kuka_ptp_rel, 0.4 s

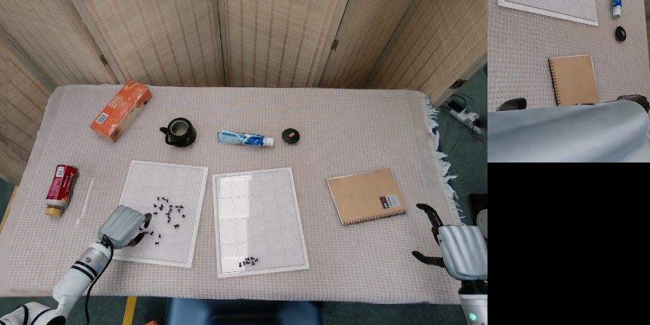R joints 2 -67 5 -88 -88 86 -5, 332 -424 196, 49 42 -77, 85 -5 52, 103, tips -17 69 145, -20 159 147, -29 79 93, -42 84 75, -56 85 63. L joints -30 -77 0 -85 78 53 18, 379 280 47, -3 -33 -94, 92 -38 10, 16, tips 6 98 114, 25 116 142, 24 81 82, 39 86 72, 57 83 68. Camera 208 -20 875, 42 1 -91, -2 -100 -2

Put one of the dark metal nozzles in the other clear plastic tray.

L: PTP_REL {A1 -2.60, A2 -0.01, A3 0.52, A4 1.19, A5 -0.11, A6 -3.21, A7 -1.05}
L: GRIP(13.2)
